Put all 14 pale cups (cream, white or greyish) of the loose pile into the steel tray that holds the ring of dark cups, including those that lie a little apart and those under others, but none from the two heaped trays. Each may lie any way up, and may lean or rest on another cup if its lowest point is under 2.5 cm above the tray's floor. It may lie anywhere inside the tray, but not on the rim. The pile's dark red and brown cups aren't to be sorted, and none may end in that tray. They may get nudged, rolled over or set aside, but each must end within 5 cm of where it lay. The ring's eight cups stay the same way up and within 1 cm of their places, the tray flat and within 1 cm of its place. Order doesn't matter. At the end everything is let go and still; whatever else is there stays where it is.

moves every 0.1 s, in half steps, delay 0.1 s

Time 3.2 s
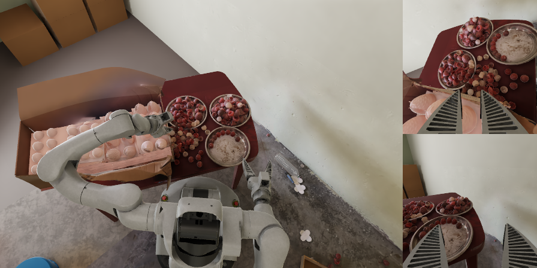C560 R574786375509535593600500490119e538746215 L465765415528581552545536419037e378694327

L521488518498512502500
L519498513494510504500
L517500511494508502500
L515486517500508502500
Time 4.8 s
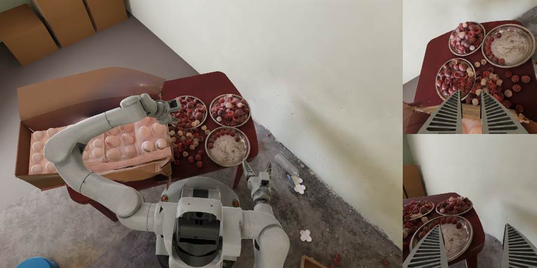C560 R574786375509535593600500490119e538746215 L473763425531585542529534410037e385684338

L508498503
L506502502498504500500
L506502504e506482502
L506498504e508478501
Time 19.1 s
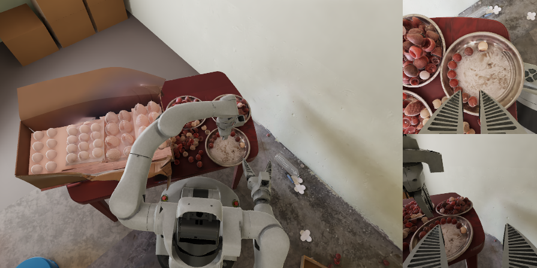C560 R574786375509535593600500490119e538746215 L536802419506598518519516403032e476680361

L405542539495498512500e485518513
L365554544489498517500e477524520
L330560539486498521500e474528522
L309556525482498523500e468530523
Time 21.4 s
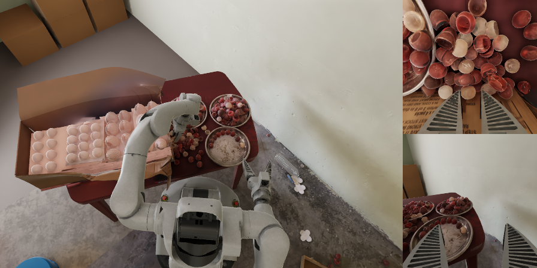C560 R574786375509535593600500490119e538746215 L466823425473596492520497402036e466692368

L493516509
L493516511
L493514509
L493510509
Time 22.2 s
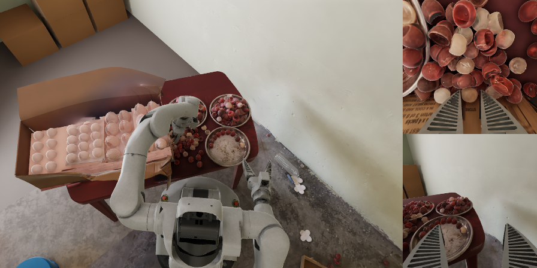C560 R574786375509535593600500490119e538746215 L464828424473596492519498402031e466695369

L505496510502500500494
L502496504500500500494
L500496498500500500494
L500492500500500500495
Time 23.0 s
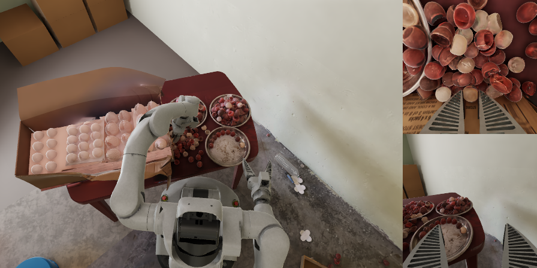C560 R574786375509535593600500490119e538746215 L465825425473596493519498402028e463691369

L512456505505506488500
L531450508508512477500
L548452504512516469500
L554452502513516465500
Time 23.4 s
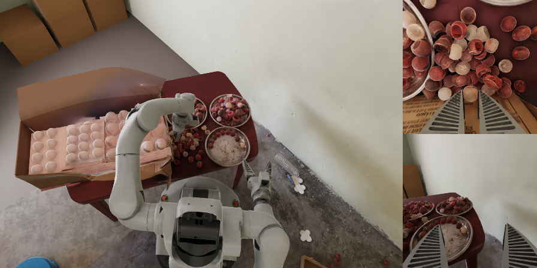C560 R574786375509535593600500490119e538746215 L469819424484599497512499401028e455682369

L556452500513516465500
L558452500511516465500
L560452499511516465500
L559452506513516465500
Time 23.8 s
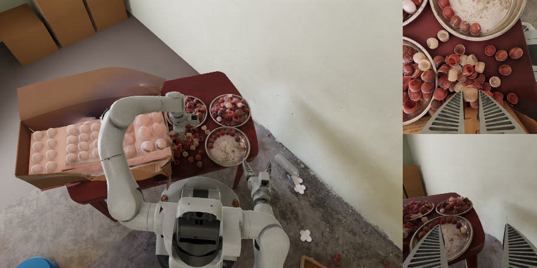C560 R574786375509535593600500490119e538746215 L481810421509600504500504400028e436672365

L559452506513516465500
L558452504513516465500
L558454502513518465500
L533472506508510479500
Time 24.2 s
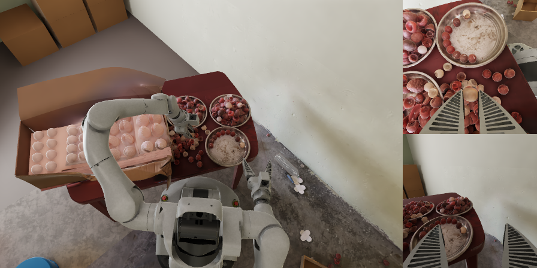C560 R574786375509535593600500490119e538746215 L494802420534594509489513402028e421670361

L507490508504500494500
L499496510
L499496510
L499498510
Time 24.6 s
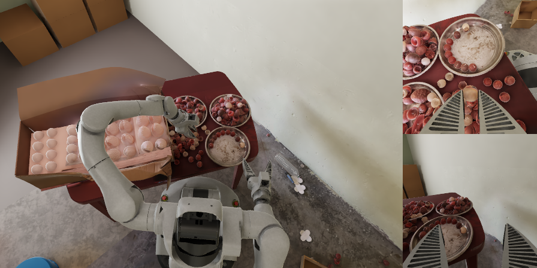C560 R574786375509535593600500490119e538746215 L496800420539591510487516402028e417670360

L499498510
L499498508
L498498506
hold
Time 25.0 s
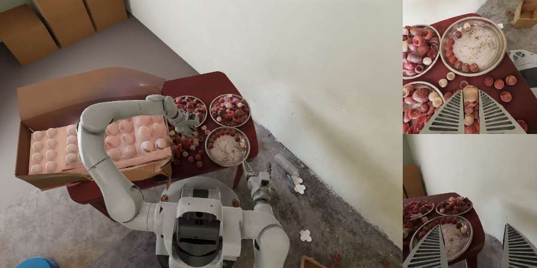C560 R574786375509535593600500490119e538746215 L496799421539591511488517402028e417670360

hold
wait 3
L506504504502500502500e508502503
L523516516502500504500e531508518
L552534528502500506500e565520533
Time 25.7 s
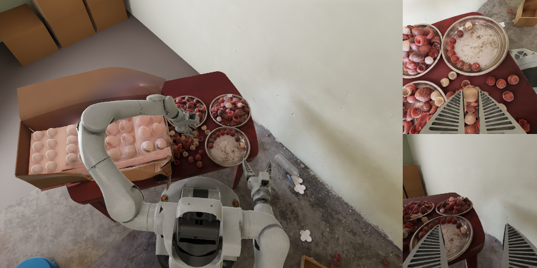C560 R574786375509535593600500490119e538746215 L498800423538592512488518402028e422671362

L582554530503500508500e596534543
L616570517503500508500e620550545
L648580497e635564538
L674584469500504500500e640574523
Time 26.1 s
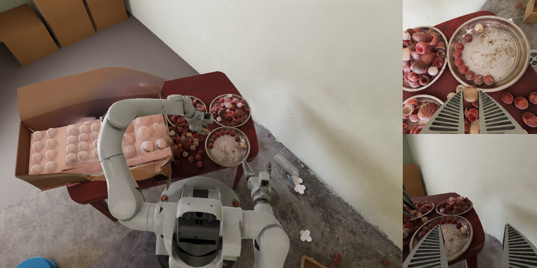C560 R574786375509535593600500490119e538746215 L520810430534593516489521403027e442679368

L686582440498504498500e637578508
L682572416494504496500e628576494
L661562404492504495500e607568484
L628546410492502495500e581554480
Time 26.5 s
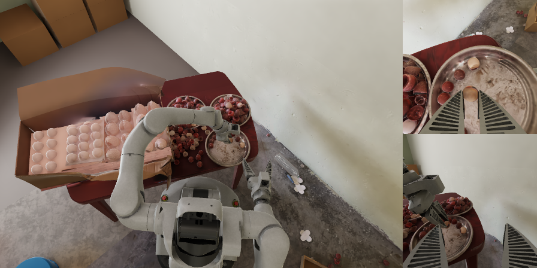C560 R574786375509535593600500490119e538746215 L552822420537592515488520403027e463691369

L577530436494502496500e549534486
L532516470e519514493
L507506489
L502502494
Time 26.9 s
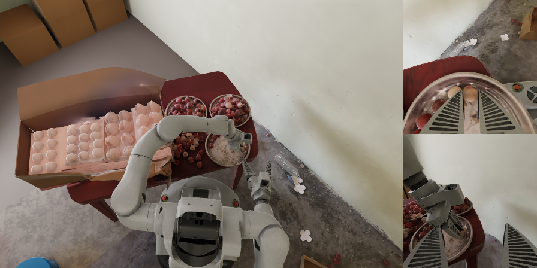C560 R574786375509535593600500490119e538746215 L565826410539591512488518402027e473697367

L502502494
L502502496
L502502496
L502502496
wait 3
L502508498
L500516500
L500514500
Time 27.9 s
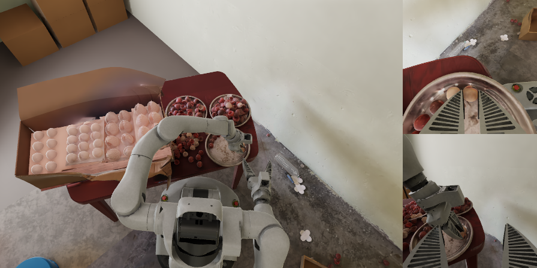C560 R574786375509535593600500490119e538746215 L566828409539591511488517402027e473698367

L498508502
L498504502502500500514
L496504502502500500508
L492492501
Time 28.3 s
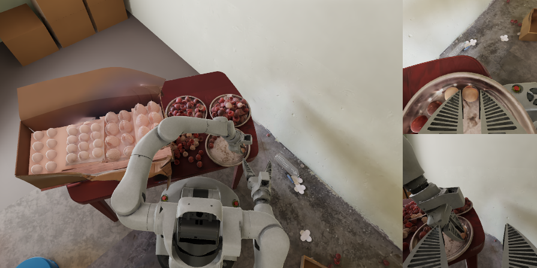C560 R574786375509535593600500490119e538746215 L566828409540591511488517402035e473698367

L492478501
L484464505502512504500
L479456508505522508500
L472460506507532512500
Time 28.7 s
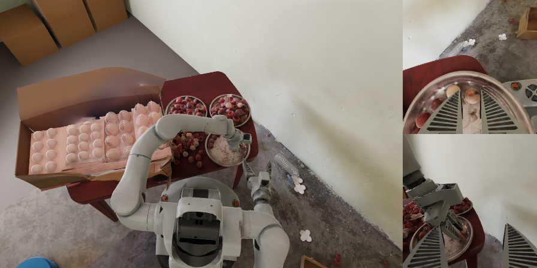C560 R574786375509535593600500490119e538746215 L563823409538592509480518404036e472694367

L473468508507536512500
L472472506507536512500
L471472508507536512500
L469472508507538514500
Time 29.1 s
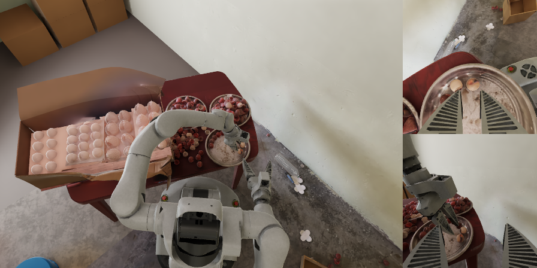C560 R574786375509535593600500490119e538746215 L558819411533594506458520411036e472689365

L469474510507538514500
L469474508507536512500e496486498
L467476509507536512500e494486498
L465476509507536512500
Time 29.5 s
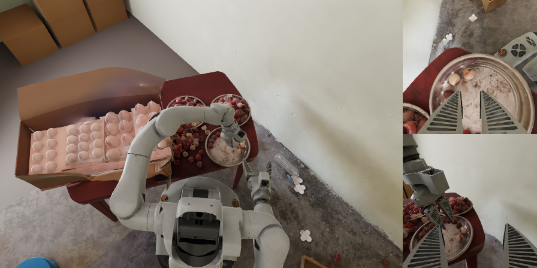C560 R574786375509535593600500490119e538746215 L551813413525597503433520429036e473685364

L463476511507536514500
L465474509507536514495
L465476509507536514495
L463476509507536514500
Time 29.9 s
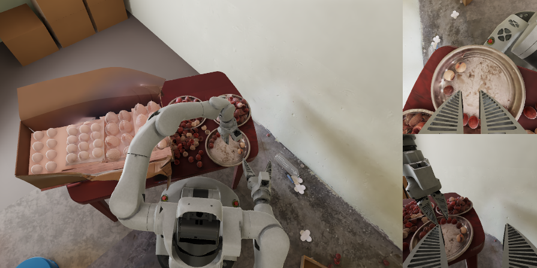C560 R574786375509535593600500490119e538746215 L546809415519598503417517447031e473683363

L463476509507536515500
L474486506505522510500
L486494503502508504500
L488500503
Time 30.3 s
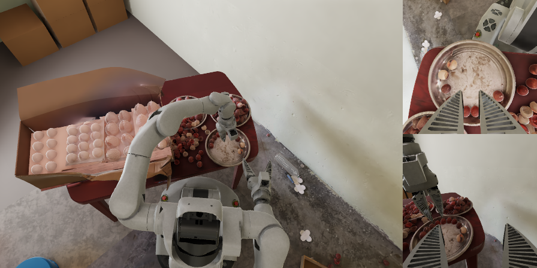C560 R574786375509535593600500490119e538746215 L541806416513599503408514464030e474682363

L492500503
L492500503
L492500503
L494500502
hold
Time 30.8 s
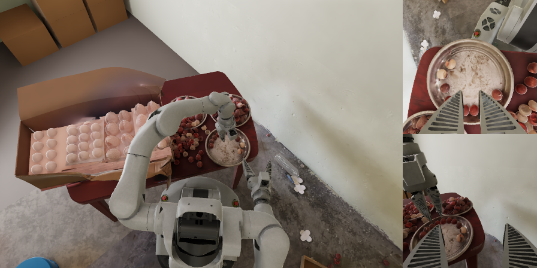C560 R574786375509535593600500490119e538746215 L541806416513599503407513464030e474682363

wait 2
L471504518e490506507
L402522556500500506500e465516521
L324540588499498510500e436532535
L270560582495498514500e417542540
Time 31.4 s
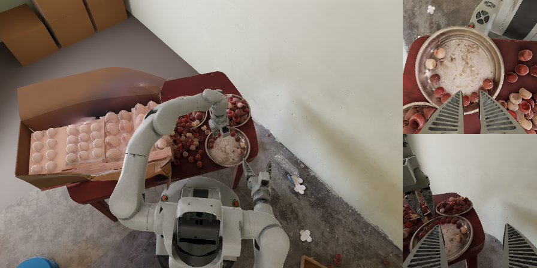C560 R574786375509535593600500490119e538746215 L526809424509600504407510465030e469684365

L269560550491498515500e416540532
L337544516491498511500e441528520
L430522501496498504500e475512508
L486508495
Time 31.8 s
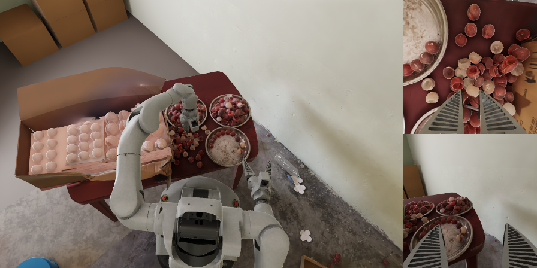C560 R574786375509535593600500490119e538746215 L488818434500600500407500464030e456690371

L504500500
L506500506
L506500506
L508500503
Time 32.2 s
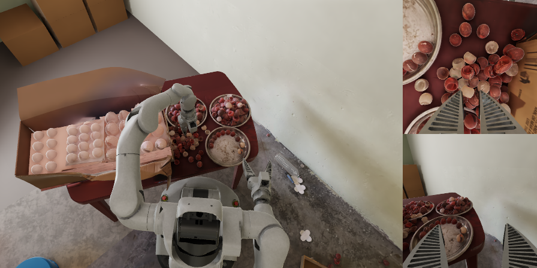C560 R574786375509535593600500490119e538746215 L487819433499600500407499464030e456690371

L506502502
hold
hold
hold
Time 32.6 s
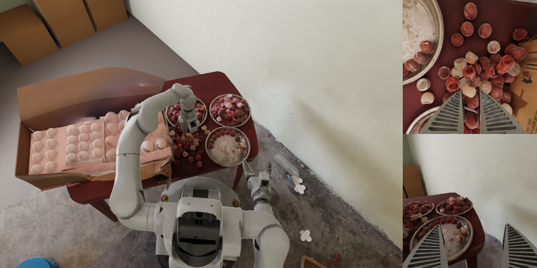C560 R574786375509535593600500490119e538746215 L487819433500600500407500464030e456690371

L500510502500500500505
L500520502498500500505
L500526498
L501526492
L500520494
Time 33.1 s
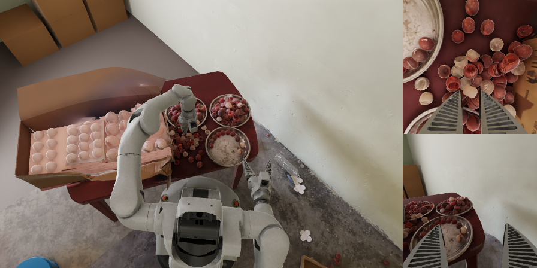C560 R574786375509535593600500490119e538746215 L487823434500600500407500464034e457694371

L502518496
L502514496
L504512496
L502506496500502498495
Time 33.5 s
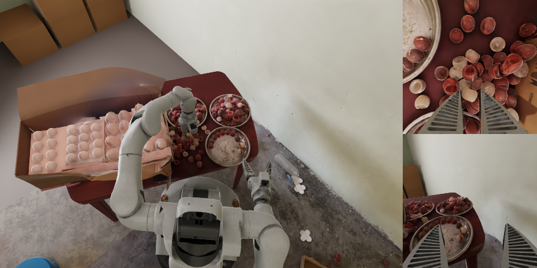C560 R574786375509535593600500490119e538746215 L487825434500600500407500464034e458696371

L502502496500502498495
L498498498500500500494
L498498500500500502494
L498496502500500500495
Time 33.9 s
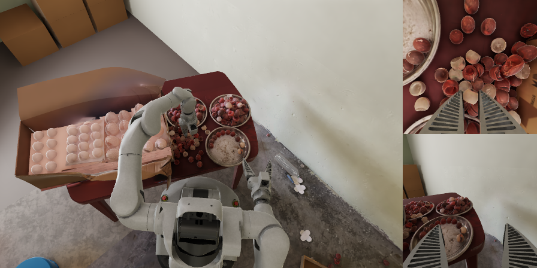C560 R574786375509535593600500490119e538746215 L488826433501600500407500464029e457696371

L496494500500500500495
L496494498500500500507
L498492498
L498488500
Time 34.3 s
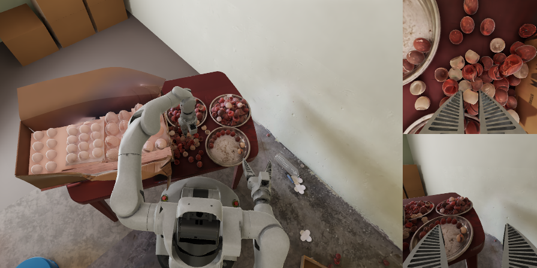C560 R574786375509535593600500490119e538746215 L487825433500600500407500464029e457695371

L498484502
L498476502
L498468500
L520458494501500492500
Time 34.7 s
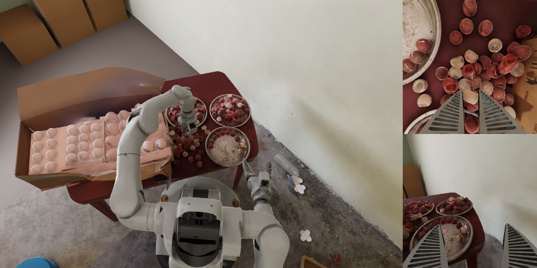C560 R574786375509535593600500490119e538746215 L487822433501600500406501465029e455692371

L539452487503500486500
L567444487504498478500
L581438486504498476500
L583438484504498476500
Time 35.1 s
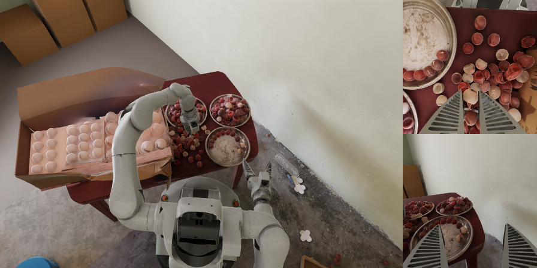C560 R574786375509535593600500490119e538746215 L496813431511599502407511465029e451683370

L583438484504498476500
L550460492503500486500
L518484499
L506496500
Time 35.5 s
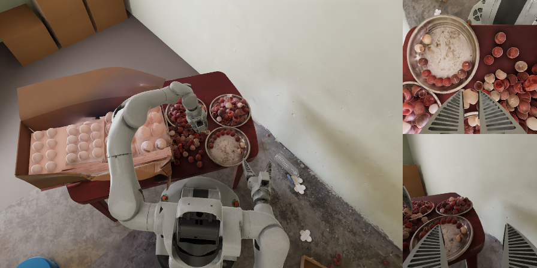C560 R574786375509535593600500490119e538746215 L507804428523597504409523465029e447676367

L506496500
L506496500
L506496500
L506496500
L504498500
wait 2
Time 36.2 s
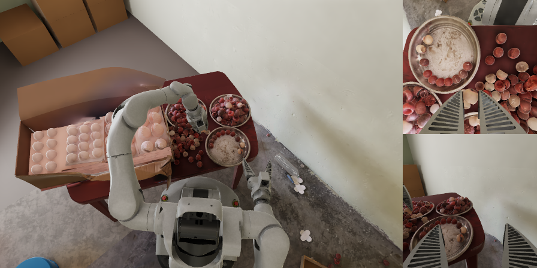C560 R574786375509535593600500490119e538746215 L508804428523597504409523465029e448676368

hold
L530514500502500498500e512510503
L602552492505498492500e551538508
L678596472507500485500e591570509
L722616441507502481500e612592501
L712606418505502482500e604590492
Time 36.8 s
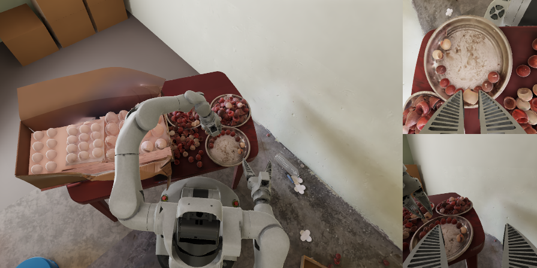C560 R574786375509535593600500490119e538746215 L540817425534593511413535466029e460685368

L645574427501502488500e571564489
L559536461e532530494
L513514489
L502504500
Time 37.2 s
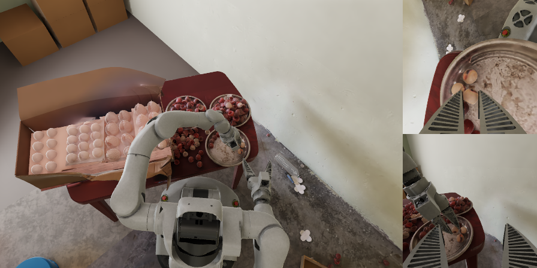C560 R574786375509535593600500490119e538746215 L558825416539591511415540467029e471694367

hold
L500504498
L500504496
hold
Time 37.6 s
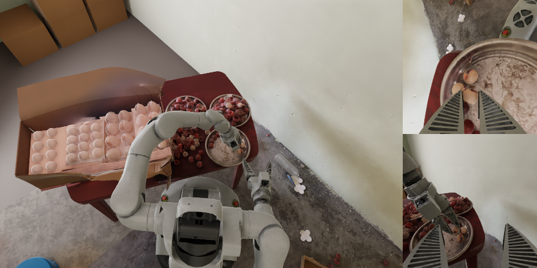C560 R574786375509535593600500490119e538746215 L559826416539591511415540467029e471695367

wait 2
L498508500
L498516500
L498514502
L498510500
